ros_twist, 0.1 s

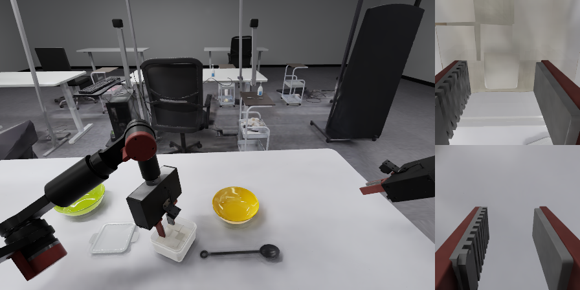R 521 -401 164, 54 37 -76, 57 -82 0, 26. L 486 147 53, -4 -8 -100, -92 40 1, 36. Base. Camera 100 2 541, 86 0 -50, 0 -100 0

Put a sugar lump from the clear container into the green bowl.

right_twist: {linear: {x: 0.000, y: 0.000, z: 0.000}, angular: {x: 0.00, y: 0.00, z: 0.00}}
right_gripper: {position: 0.025}
left_twist: {linear: {x: 0.028, y: 0.031, z: -0.020}, angular: {x: 0.03, y: -0.05, z: 0.05}}
left_gripper: {position: 0.036}
cmd_vel: {linear: {x: 0.000, y: 0.000}, angular: {z: 0.00}}
